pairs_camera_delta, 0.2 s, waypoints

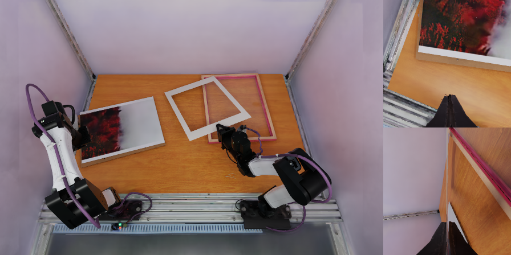R 122 -3 975, -39 -62 68, 14 69 71, 1. L -421 65 846, -11 29 95, 90 -37 22, 0. Camera 967, 1 -51 -86

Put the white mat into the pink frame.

R: position x=+29 y=-3 z=-5 rotation rx=+2.0 ry=+4.0 rz=+8.7 grip=-1
